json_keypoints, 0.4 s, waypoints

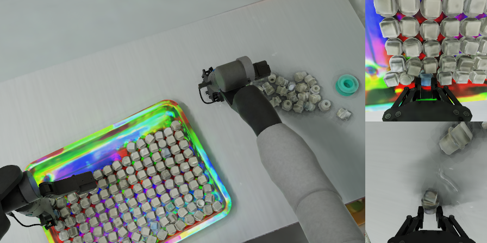R 621 -124 19, 33 11 -94, -92 -18 -35, 21. L 339 317 38, 1 -1 -100, -97 -25 0, 17. Camera 108 33 1162, 35 -6 -94, -17 -99 0
{"right": {"points": [581.5, -137.9, 131.0, 639.9, -120.5, 25.6, 602.6, -127.8, 11.6]}, "left": {"points": [338.8, 317.7, 158.5, 321.8, 312.3, 38.4, 357.2, 321.6, 38.5]}}

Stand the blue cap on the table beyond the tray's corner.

{"right": {"points": [581.7, -139.1, 130.9, 630.8, -124.2, 22.0, 612.4, -127.8, 15.0]}, "left": {"points": [338.8, 317.7, 158.5, 329.8, 314.4, 38.4, 349.2, 319.5, 38.5]}}
